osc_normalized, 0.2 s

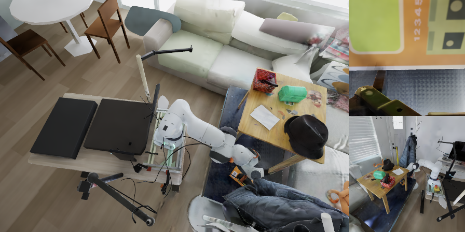R 659 -79 2, 19 30 -93, -83 55 1, 87. Camera 68 -441 1499, -7 47 -88, 99 15 0

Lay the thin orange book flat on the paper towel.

[-0.013, -0.018, -0.003, 0.003, 0.001, -0.016, -1.00]
